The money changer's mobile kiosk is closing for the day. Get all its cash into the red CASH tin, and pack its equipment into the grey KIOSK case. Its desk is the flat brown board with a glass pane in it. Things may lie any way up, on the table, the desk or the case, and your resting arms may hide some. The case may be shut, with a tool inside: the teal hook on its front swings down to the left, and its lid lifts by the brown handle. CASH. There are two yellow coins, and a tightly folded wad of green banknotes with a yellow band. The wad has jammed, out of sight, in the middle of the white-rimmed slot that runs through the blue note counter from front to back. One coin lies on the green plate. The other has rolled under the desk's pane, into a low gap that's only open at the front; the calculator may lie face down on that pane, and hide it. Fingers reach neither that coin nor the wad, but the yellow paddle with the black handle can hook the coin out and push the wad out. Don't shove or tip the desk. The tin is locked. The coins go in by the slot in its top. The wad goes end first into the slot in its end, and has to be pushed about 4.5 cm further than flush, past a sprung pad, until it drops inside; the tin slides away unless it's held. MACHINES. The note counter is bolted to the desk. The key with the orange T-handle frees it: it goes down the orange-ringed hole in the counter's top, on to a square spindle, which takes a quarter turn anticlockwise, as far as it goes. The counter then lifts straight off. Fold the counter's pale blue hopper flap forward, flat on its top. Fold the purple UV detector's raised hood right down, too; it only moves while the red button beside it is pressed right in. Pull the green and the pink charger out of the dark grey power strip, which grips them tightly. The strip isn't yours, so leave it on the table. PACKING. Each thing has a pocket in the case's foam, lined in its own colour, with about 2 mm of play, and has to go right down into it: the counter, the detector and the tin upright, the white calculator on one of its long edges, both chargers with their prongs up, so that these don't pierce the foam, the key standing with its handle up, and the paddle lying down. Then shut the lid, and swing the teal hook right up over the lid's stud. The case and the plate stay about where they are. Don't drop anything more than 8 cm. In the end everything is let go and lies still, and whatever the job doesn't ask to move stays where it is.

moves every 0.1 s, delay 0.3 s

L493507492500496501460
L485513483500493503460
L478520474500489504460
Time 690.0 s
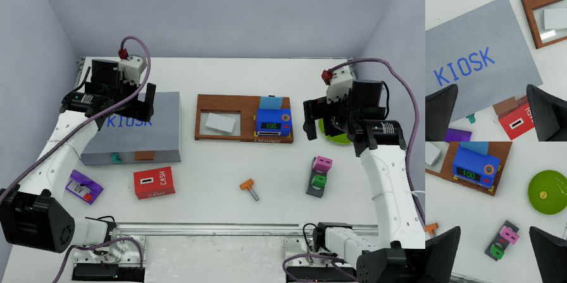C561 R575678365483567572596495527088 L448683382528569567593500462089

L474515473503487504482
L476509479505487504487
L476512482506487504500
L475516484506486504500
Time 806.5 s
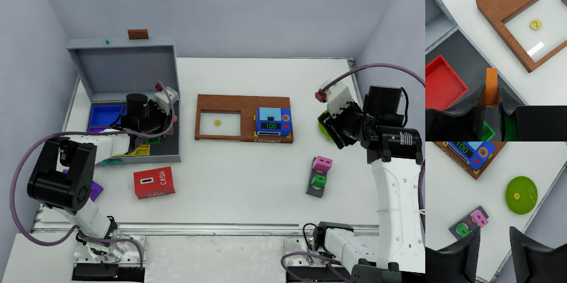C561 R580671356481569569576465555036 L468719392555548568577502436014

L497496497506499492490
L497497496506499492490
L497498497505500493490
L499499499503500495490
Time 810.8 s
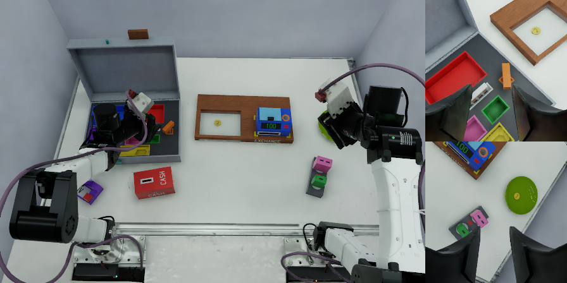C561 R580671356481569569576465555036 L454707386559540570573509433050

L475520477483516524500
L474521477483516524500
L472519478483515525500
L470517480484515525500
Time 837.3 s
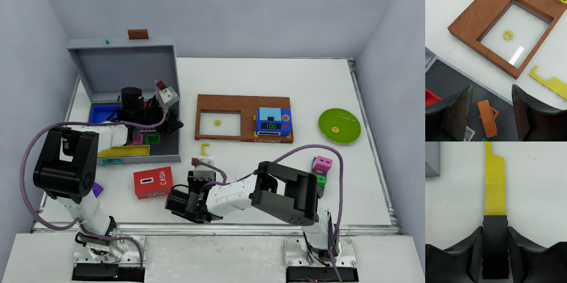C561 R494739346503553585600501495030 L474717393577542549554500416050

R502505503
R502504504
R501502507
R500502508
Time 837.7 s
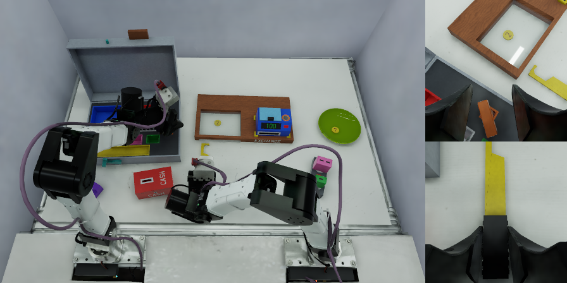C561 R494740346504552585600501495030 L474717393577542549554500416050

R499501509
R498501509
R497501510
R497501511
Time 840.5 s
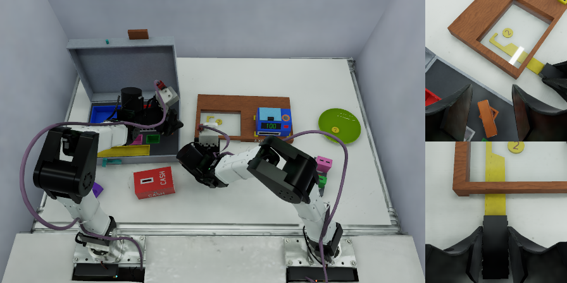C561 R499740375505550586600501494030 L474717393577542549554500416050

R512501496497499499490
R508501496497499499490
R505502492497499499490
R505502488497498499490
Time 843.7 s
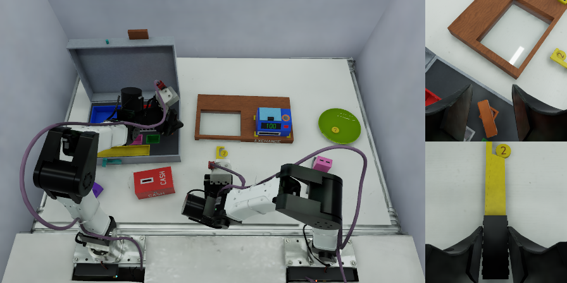C561 R506734341505552585600499495030 L474717393577542549554500416050

R498489499
R497488499
R496489499
R496491499
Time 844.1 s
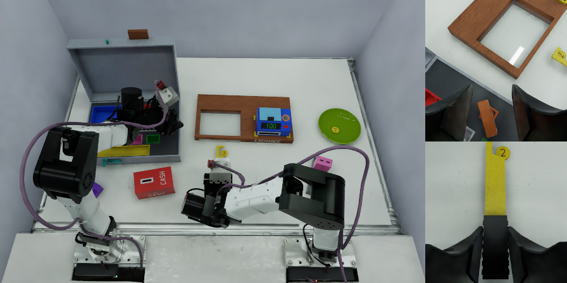C561 R507733341506553585600497495030 L474717393577542549554500416050

R497495499
hold
hold
hold
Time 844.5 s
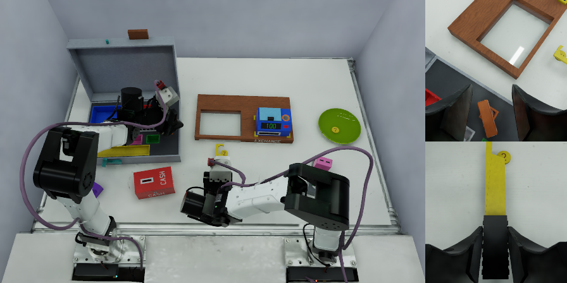C561 R506730341505553585600499495030 L474717393577542549554500416050

hold
hold
hold
hold
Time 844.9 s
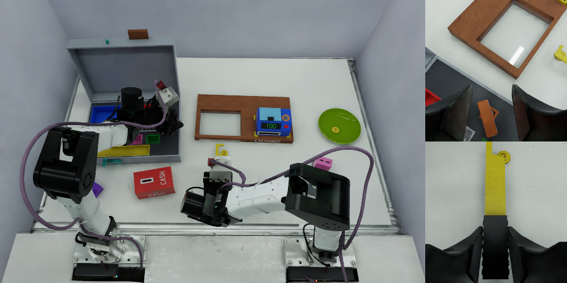C561 R506730341505553585600499495030 L474717393577542549554500416050

hold
R513499497 L516498499502500498500
R526498493 L530496499504499496500
R529498493 L531496499504499495500
R535498492501500500490 L540495499505499493500
R537499492 L541494503506497492500
R546501490502500498490 L546493504507496491500
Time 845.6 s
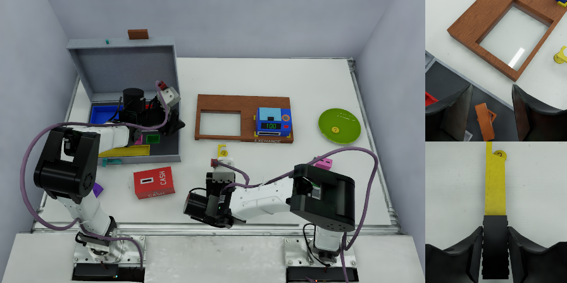C561 R511729339504553585600500495030 L479716392577540549554500416050

R548501495 L551495503508497490500
R548502501 L550496504509496489500
R549503506503501498490 L546498506509495488500
R548504512503501497490 L545501506509494488500
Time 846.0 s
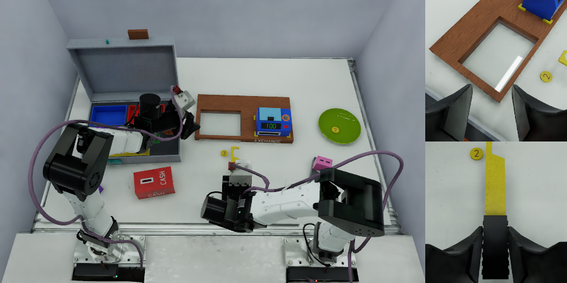C561 R522728336504552585600501495030 L493717390580534550553500415050

R546505515502501497490 L545501506509495488500
R543506516502500497490 L545500507510495488500
R529506512501498497490 L534492509510496489500
R520506511500497497490 L532485511511495489500
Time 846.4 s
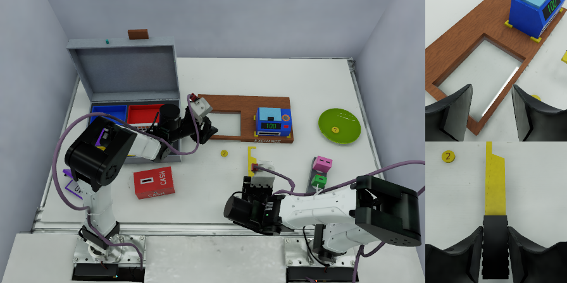C561 R537728337505550586600502493030 L506723389581526553555499416050

R512506510500496497490 L528482512511496489500
R513507510499497497490 L529484511510496489500
R512506509499497497490 L528489507508498491500
R507505506499497498490 L521488505506498492500
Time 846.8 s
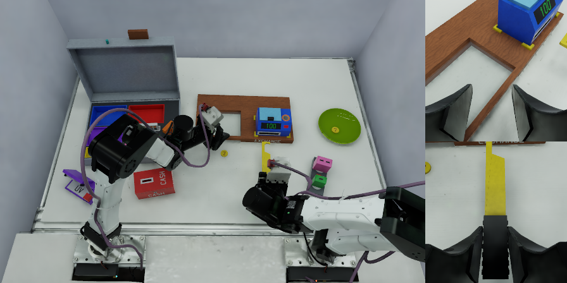C561 R545728341506549587600502493030 L514726389581520556557500418050

R504505508500497498490 L515485506506498493500
R502506508500498498490 L511483506505498494500
R503506510 L509485505505499495500
R502506508 L509487504504499496500
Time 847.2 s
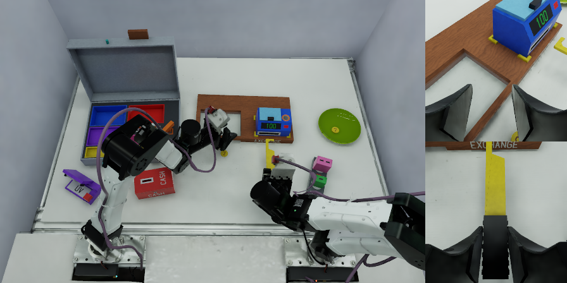C561 R548728343505549587600501493030 L520728389581515557558500418050

R502506508 L509488503504500496500
R501506508 L509488503503500496500
R501506507 L508490502503500496500
R501506506 L505493501502500498500
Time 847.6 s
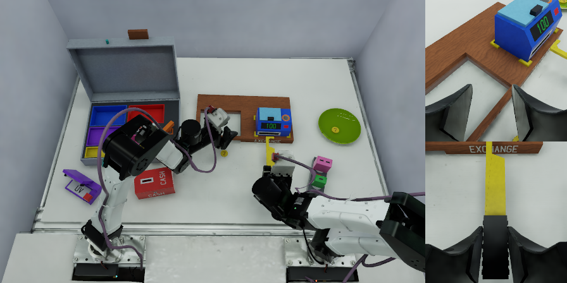C561 R549728346506548587600500493030 L520726390580513558558500419050

R501505505 L501498501
R501505504
R501505503
R501506502
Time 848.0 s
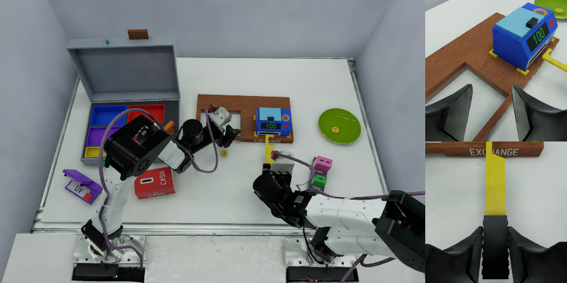C561 R549728347506548587600500494030 L522724390581509558558500419050

R502506502
R502506502
R502505501
R501503500
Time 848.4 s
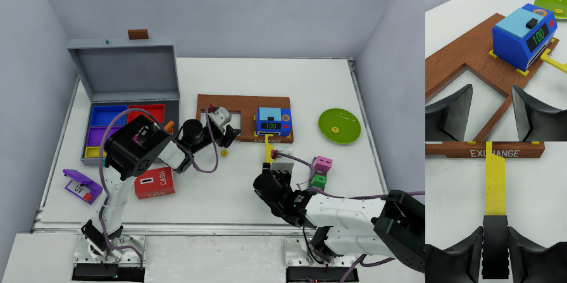C561 R548728348505548587600500494030 L522724390581509558558501419050

hold
hold
hold
hold
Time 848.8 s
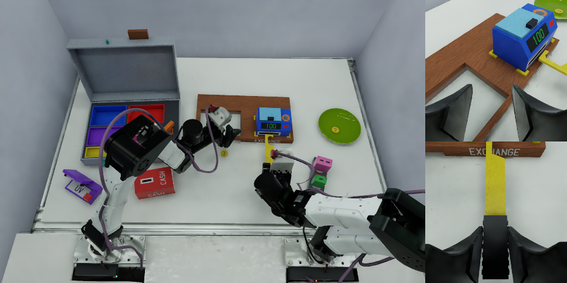C561 R549729348505549587600499495030 L522724390581509558558501419050

R501501500
R501501502
R501501502
hold
hold
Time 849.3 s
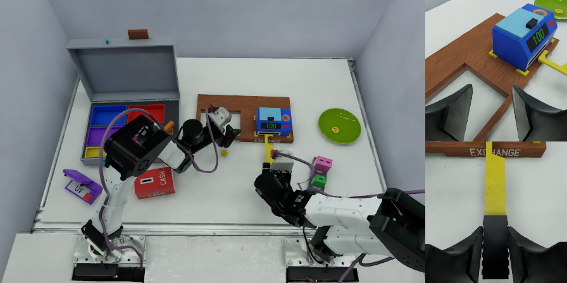C561 R549730348505549587600499495030 L522724390581509558558501419050

hold
hold
hold
hold
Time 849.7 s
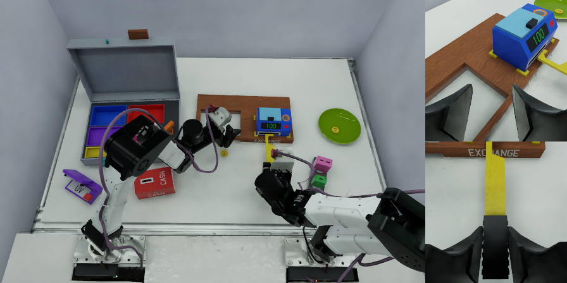C561 R549730349505549587600499494030 L522724390581509558558501419050

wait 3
R500500501
R500500503
R500500504
R500499505
R499499505
R499498506
R498498505
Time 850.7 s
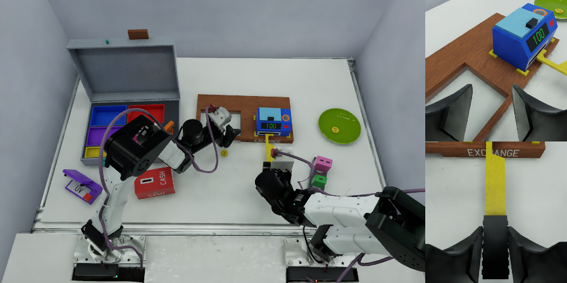C561 R550730349506549587600498494030 L522724390581509558558500419050

R498497505
R497497504
R497497503
R497497502
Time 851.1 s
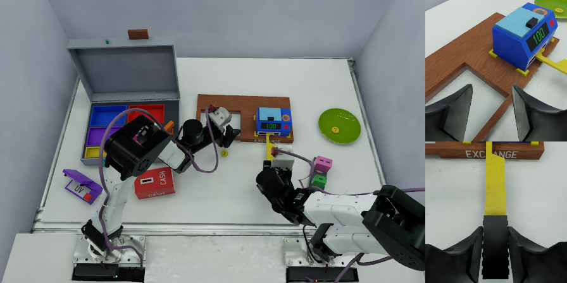C561 R550730350506549587600498494030 L522724390581509558558500419050

R497497502
R497497502
R497497502
R498497502
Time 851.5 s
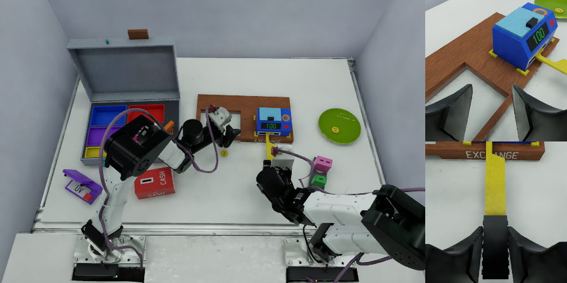C561 R550730351505549587600498495030 L522724390581509558558500419050

R498497502
R498497502
R498497502
R498497502
R498498502
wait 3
R501500505
R501500511
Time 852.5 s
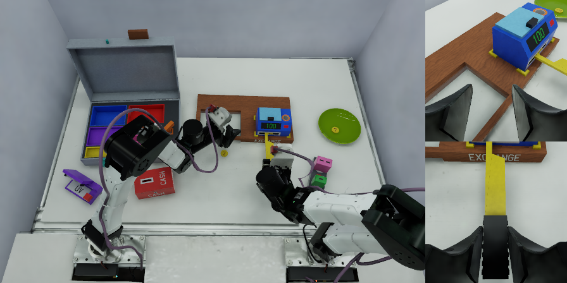C561 R549730351505549587600499495030 L522724390581509558558500419050

R501500516
R499499519
R497498521
R496497522
R496498522
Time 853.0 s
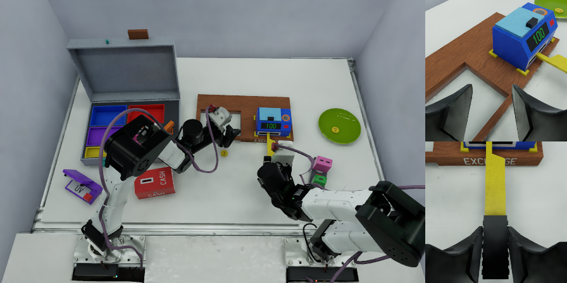C561 R551730355507550586600498492030 L522724390581509558558500419050

R495498521501497501490
R495498521501497501490
R496497521501497501490
R496497522
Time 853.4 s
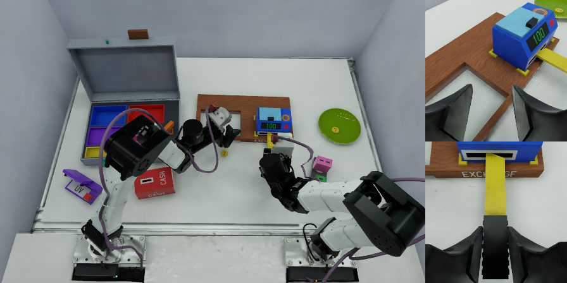C561 R551730362508550586600498492030 L522724390581509558558500419050

R496497522
R496498521
R496498519
R496498512
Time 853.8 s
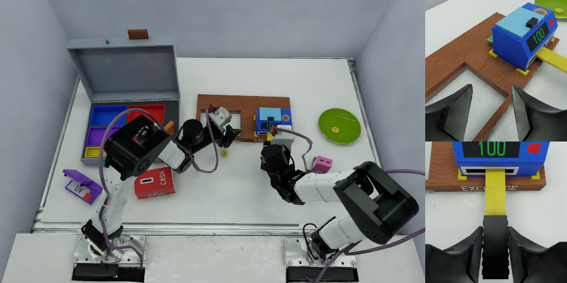C561 R552730368507550586600498493030 L522724390581509558558500419050

R495498506
R495498502
R496498501
R496498493
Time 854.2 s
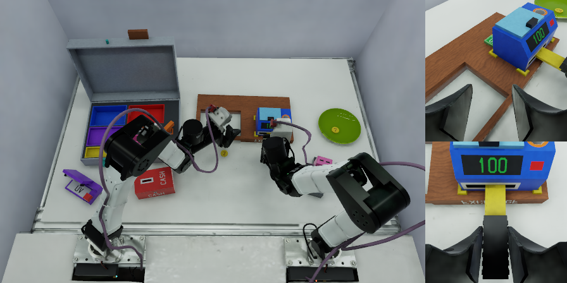C561 R552730373507550586600498493030 L522724390581509558558500419050

R495498485
R496498474
R497499464
R500499459
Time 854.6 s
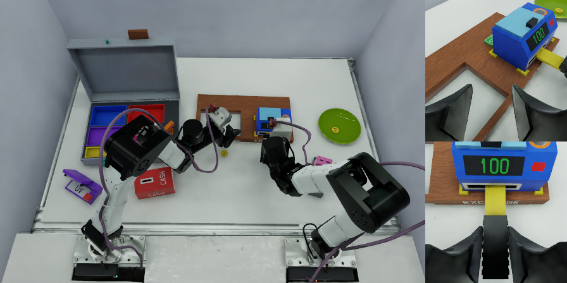C561 R551730372506550586600498494030 L522724390581509558558500419050

R502499460501503501490
R504500460501504501490
R507501461501505500490
R509502471500506499490
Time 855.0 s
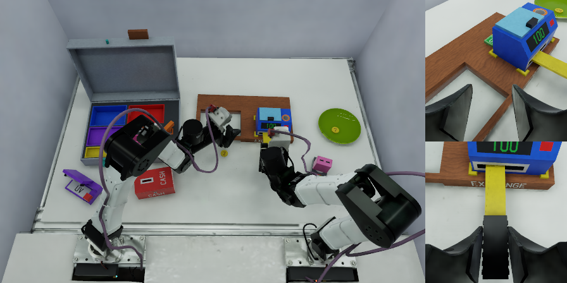C561 R548730362501550587600499499030 L522724390581509558558500419050

R511503474500507499490
R512505476500506498490
R512505475500505498490
R513506477500505497490
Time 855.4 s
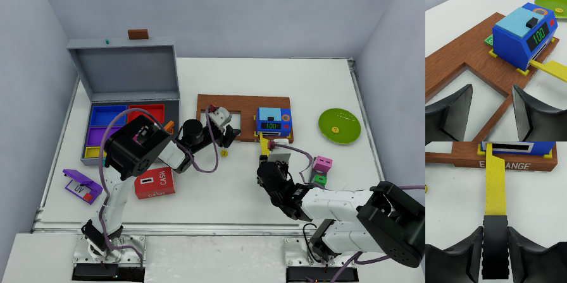C561 R546729354500549587600501499030 L522724390581509558558500419050

R514506480499505497490
R515509481499505496490
R516510482498505496490
R515509483499504496490
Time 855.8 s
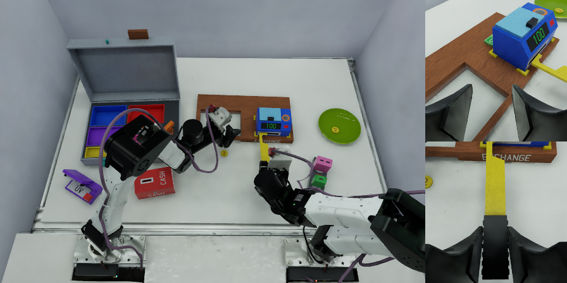C561 R545728348500548588600503499030 L522724390581509558558500419050

R516509483499504495490
R516508485499504495490
R516509488499504494490
R517508491499504494490
